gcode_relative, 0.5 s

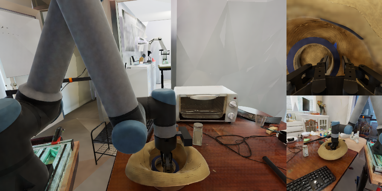R 436 13 41, -1 -7 -100, -29 -95 7, 30. Camera 269 -379 455, 23 93 -28, 97 -25 -5

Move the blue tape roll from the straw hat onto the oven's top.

G91 G1 X-0.1 Y-0.2 Z0.0 A0.0 B0.0 C0.0 S27.4
